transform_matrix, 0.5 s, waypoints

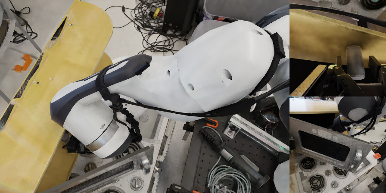R 708 134 341, 59 27 -76, -41 91 0, 51. Camera 397 305 1090, 16 -46 -88, -94 -34 0
matrix: -0.691 -0.412 0.594 0.708 -0.315 0.911 0.265 0.134 -0.651 -0.004 -0.759 0.341; gripper: 0.051

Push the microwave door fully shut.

matrix: -0.742 -0.374 0.556 0.609 -0.301 0.927 0.222 0.067 -0.599 -0.002 -0.801 0.399; gripper: 0.050
